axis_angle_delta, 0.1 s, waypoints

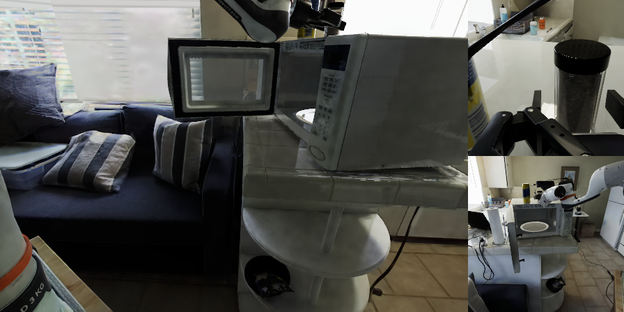R 822 -169 928, 80 -56 -21, -58 -82 0, 69. Camera 22 -376 863, 75 51 -43, 58 -82 3

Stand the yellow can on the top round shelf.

position: -0.2 0.0 1.6; rotation: -0.53 -0.83 -0.19 1.0; gripper: 6.9
